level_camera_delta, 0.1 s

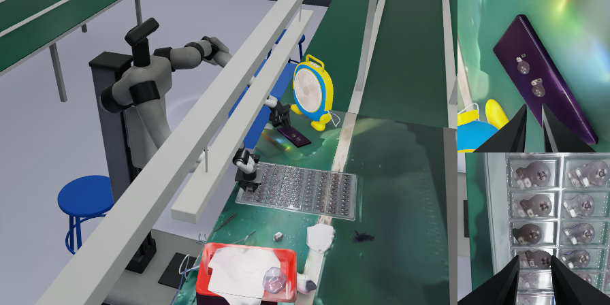R 84 1265 1587, 5 97 24, 97 1 -24, 32. L 279 1226 2004, 54 83 -9, -82 55 15, 15. Camera 1285, 0 56 83, 100 0 0

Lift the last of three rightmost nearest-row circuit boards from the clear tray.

R502499498500501500501 L501498500500500499501
